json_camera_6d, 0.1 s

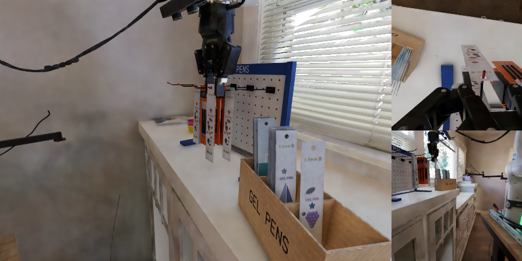R 42 -93 479, -1 96 27, -51 -23 83, 33. Camera 272, 0 -96 -27
{"arm": {"position": [0.042, -0.093, 0.479], "rotation": [-0.860, 0.132, -0.493, -0.510, -0.233, 0.828], "gripper": 0.033}}

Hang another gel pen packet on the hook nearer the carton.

{"arm": {"position": [0.057, -0.091, 0.489], "rotation": [-0.860, 0.140, -0.492, -0.511, -0.232, 0.828], "gripper": 0.019}}
